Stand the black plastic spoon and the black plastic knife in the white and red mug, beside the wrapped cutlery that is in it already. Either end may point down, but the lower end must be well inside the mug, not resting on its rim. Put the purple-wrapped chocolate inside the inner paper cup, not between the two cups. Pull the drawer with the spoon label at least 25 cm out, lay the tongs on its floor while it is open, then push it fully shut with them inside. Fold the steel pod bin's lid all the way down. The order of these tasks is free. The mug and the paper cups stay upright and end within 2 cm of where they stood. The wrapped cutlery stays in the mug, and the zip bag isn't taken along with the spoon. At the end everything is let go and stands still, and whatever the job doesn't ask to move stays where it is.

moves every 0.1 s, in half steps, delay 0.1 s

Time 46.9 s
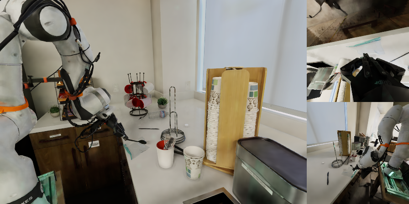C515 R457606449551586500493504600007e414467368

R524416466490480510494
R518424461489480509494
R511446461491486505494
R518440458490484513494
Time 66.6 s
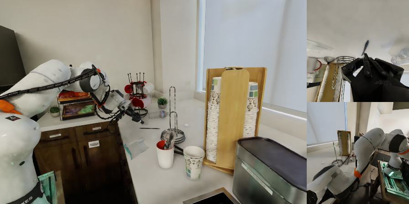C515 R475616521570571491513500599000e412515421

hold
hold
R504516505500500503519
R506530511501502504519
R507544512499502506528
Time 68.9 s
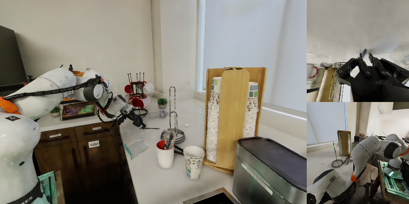C515 R477626524568573490515499599033e413526423

R498516497498498501468
R500500500500500500500
R500500500500500500511
R500500500500500500518
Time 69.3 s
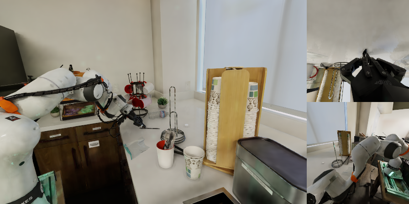C515 R477626524568573490515499599010e413526423

R500500500500500500518
R500500500500500500509
hold
hold
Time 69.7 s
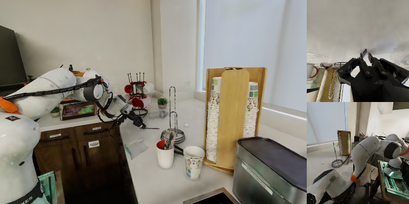C515 R477626524568573490515499599028e413526424

R500500500500500500492
R500500500500500500492
R500500500500500500494
hold
hold
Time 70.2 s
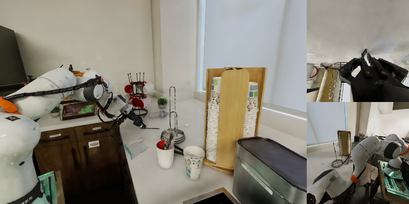C515 R477626524568573490515499599019e413526424

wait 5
R500500500500500500494
R500500500500500500494
hold
hold
hold
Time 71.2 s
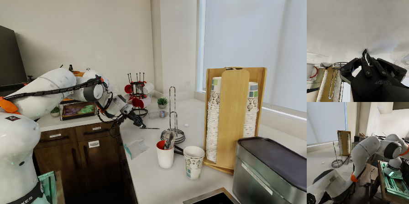C515 R477626524568573490515499599013e413526424

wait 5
R500500500500500500487
R500500500500500500487
R500500500500500500490
R500500500500500500491
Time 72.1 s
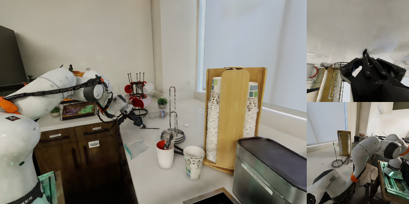C515 R477626524568573490515499599010e413526423

R500500500500500500491
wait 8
R500490500
R500480500
R500446500
R500410500
R500414497
R498430491
R495456481
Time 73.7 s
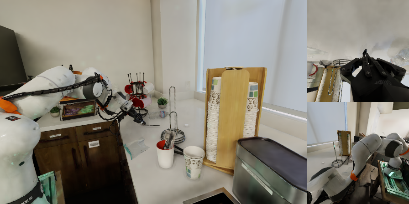C515 R478619527568573493515497599010e413523423

R495478474493502501491
R494486472492502499491
R494486476494500499491
R495486484
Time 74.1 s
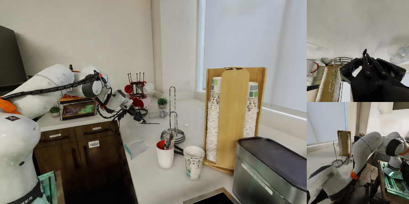C515 R478616525568573491515498599010e413521422

R495490491
R498494494
hold
R502502503
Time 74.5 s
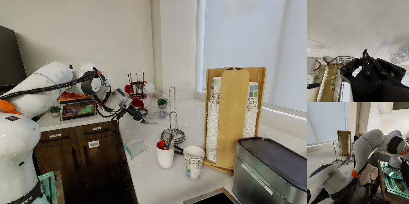C515 R477614523568573490515499599010e413518422

R504504505
R505502506
R503502508
R503502508
R502502506
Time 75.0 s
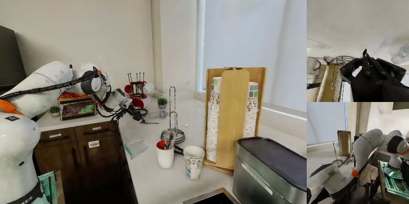C515 R477614523568573490515500599010e413517421

R502504506
R502504506
R502504506
R501504504
R501504504
R502504506
R502502506
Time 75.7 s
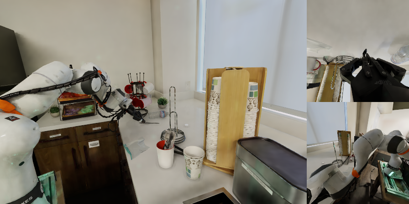C515 R477614523568573490515500599010e413517421

R502502506
R502500506
R501500504
hold
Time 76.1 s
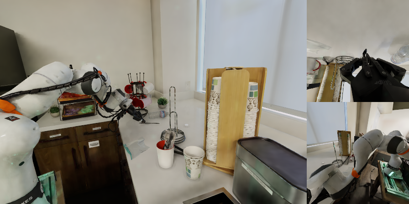C515 R477614524568573490515499599010e413518422

hold
hold
hold
R494480479495492509491
R491462459488484517491
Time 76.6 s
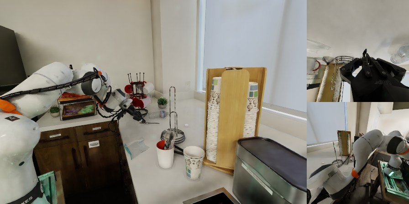C515 R477614524568573491515499599010e414517421

R486442437482476526491
R483426417481472530491
R475418400477470533491
R468418391476470534491
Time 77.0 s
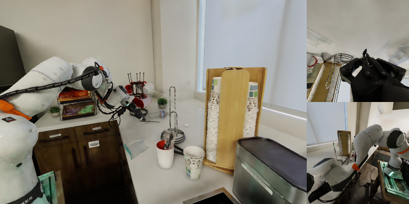C515 R478609521562578493504505600010e417510417

R462424385476468534491
R460428384476468534491
R465434383476468534491
R469436382476468534491
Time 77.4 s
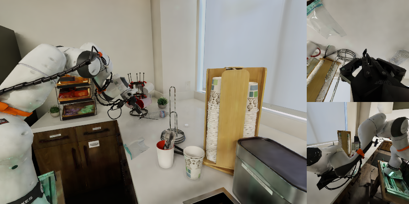C515 R476597511550586494488514598010e421495406

R475440383477468533491
R480442384477470533491
R485444383476470531491
R488446380476470531491
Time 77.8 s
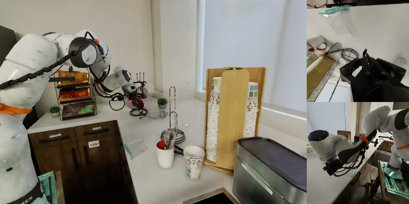C515 R476588500537592492470520593010e423485396

R489448379476470531491
R491450378476470531491
R495452377476472531491
R497454378476472531491
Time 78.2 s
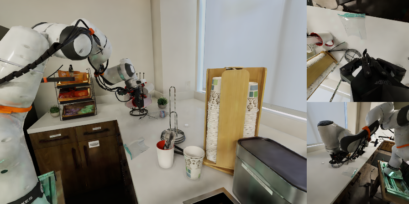C515 R478581488526596488454523586010e423479388

R499454382476472531491
R499456384476470531491
R497454386477470533491
R497454388477472533491
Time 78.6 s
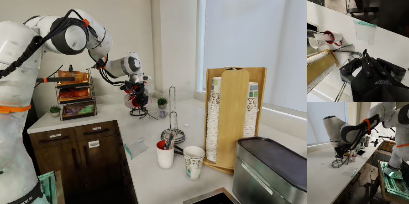C515 R482574474515597481439524575010e423475382

R498452393479472534491
R500448399479472534491
R501448403480472536491
R500448406480472536491
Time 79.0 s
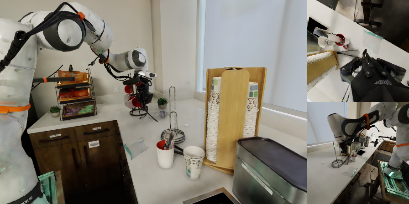C515 R486568460505596472426522563010e424474378

R502450408481474535491
R503452409481474535491
R508460410483476534491
R513466409485478532491
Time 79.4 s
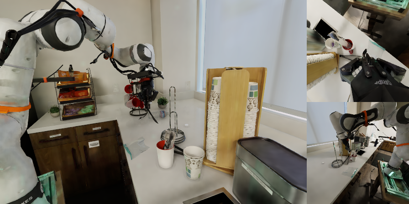C515 R489562447497593462415517550010e425474376

R515472412488480530491e504500495
R522482412488482527491e505500494
R527488411488484524491
R524490413489486521491
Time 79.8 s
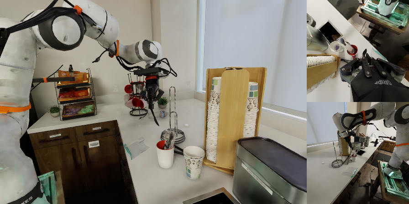C515 R495558434490589456409510540010e427474374

R526494414490486520491
R530496408489486519491
R529496414489488516491
R521500420490492513491
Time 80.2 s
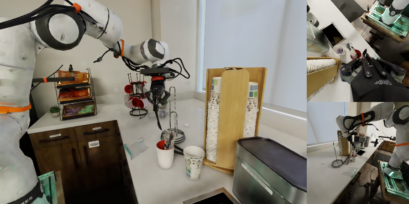C515 R501558422487587452406504533010e429474372

R512502427493494511491
R502508440493496508491
R495514448495498506491
R489526460495498504491
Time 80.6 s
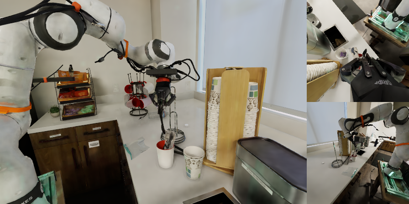C515 R505559414484585450405501531010e430474371

R487536470
R488542479
R488544481
R491544482
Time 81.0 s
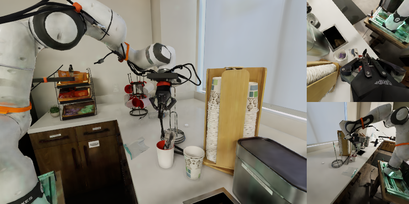C515 R505563412484584449405500530010e431474370

R491542482
R491542482
R492542483
R491544485
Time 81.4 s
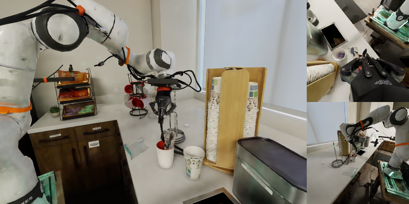C515 R505569412484584449404499529010e432475370

R491544485
R491544485
R491542482
R491542482
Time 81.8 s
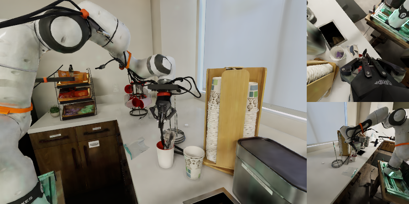C515 R505575412484584449404499529010e433476371

R491542482
R491542485
R491544485
R491532485
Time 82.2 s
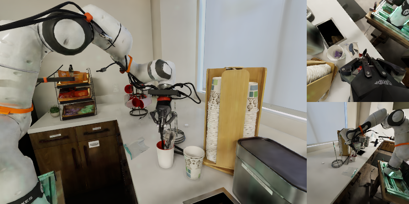C515 R505581412484584449404499529010e435478371

R491530482
R491526482
R491524482
R492518483
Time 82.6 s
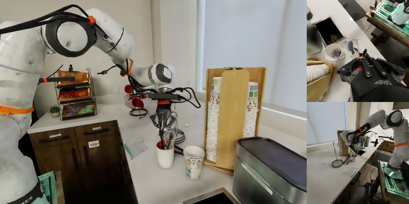C515 R505585412484584449404499529010e436479372

R492518483
R492520483
R491522482
R491524482
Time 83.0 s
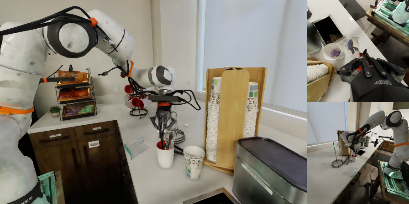C515 R505588412484584449404499529010e437479372

R491518482497504500517
R491512482497504500517
R492506483498502497516
R492504483498502497506
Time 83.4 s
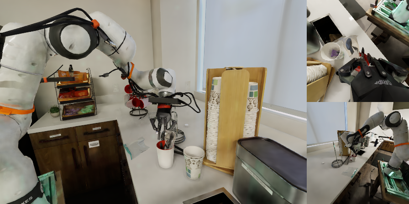C515 R505590412483584449404499529024e438480372

R492502483
R491502485
R493498488
R494494492
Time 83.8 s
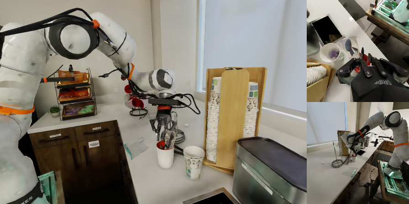C515 R504591410483584448405499530027e438480372

R495490496
R497492500
R497494502
hold
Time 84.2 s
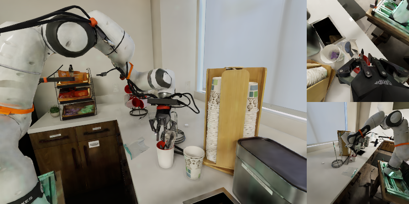C515 R504590409484584448405500530027e436479372

hold
R500504500
R503504500
hold
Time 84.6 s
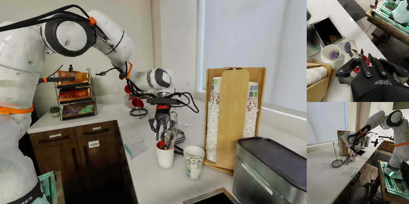C515 R504590409484584448404501529027e436479372

hold
hold
hold
hold
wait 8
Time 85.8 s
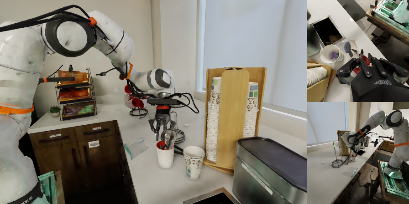C515 R504591409484584448404500530027e436479372

hold
hold
hold
hold
hold
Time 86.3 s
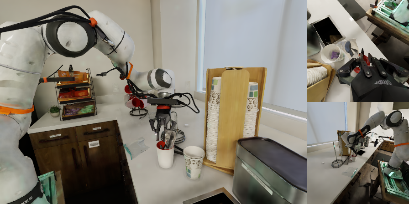C515 R504591410484584448405501530027e436479372

hold
R498464507
R498430514503500500500
R489394519512498499500
R479368519522494498500
R467350513528492496507
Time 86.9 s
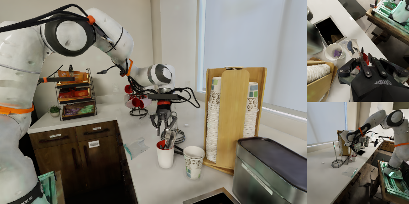C515 R505584413486586451404501529027e434477371

R458344505532490495507
R460388491522492496505
R462438481513494497500
R469482476
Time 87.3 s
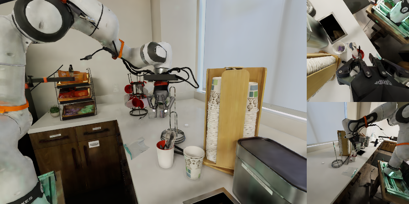C515 R504562417490592463403500526034e424470366

R475508481
R481514485
R486510488
R490504490
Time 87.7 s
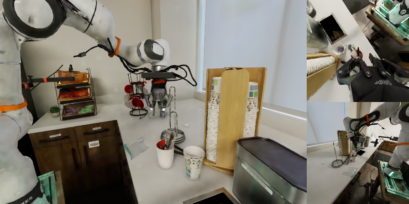C515 R501562416490593463403499525034e420468365

R492496493
R494492495
R496494498
R498496501
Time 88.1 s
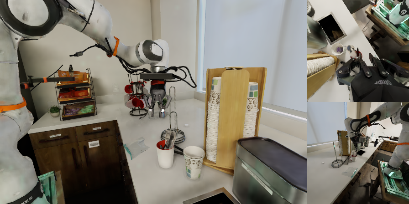C515 R500562414490593464403499525034e419467364

hold
R502504503
R504504502
R504504502
R504502502
R504502502
R504502502
R502502503
R502502503
R502502503
R502500503
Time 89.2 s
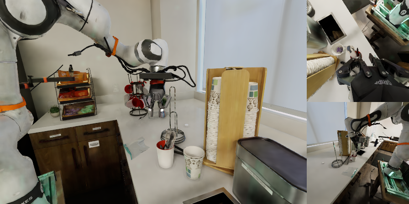C515 R500562414490593464403499524034e418466364

R504500502
R504498502
R504498502
R502498503
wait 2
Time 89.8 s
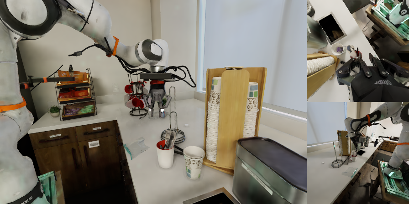C515 R500562415490593465403499524034e418467364

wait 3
R498502501497500500500e502502503
R496510508493498498500e509506508
R492522519488494497500e518512516
R489538534479490493500e526518528
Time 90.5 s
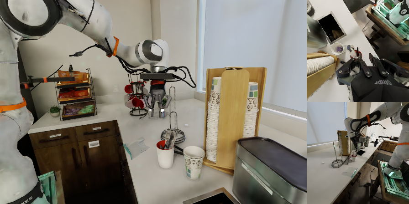C515 R500563415490593464403499524034e419467365

R485554549473484488500e536528540
R482566568468480482500e543536552
R477576584464476477500e548546564
R471582599466472473500e551554575
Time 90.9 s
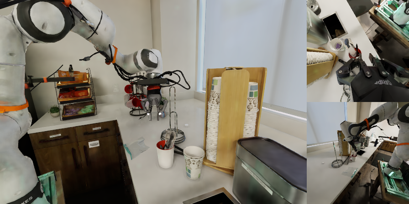C515 R497571423499589454401506515034e423470370

R464588617470468468500e549564583
R456594633473464462500e544572590
R444596650480460458500e538582597
R428600665488458456500e530590603
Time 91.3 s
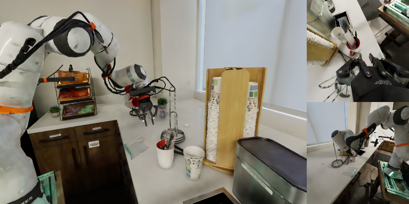C515 R490585441522580444403522495034e429479381

R409602680498456456500e519598606
R390600687508456455500e509604607
R371598692517456456500e498608605
R349596691525458460500e487612604
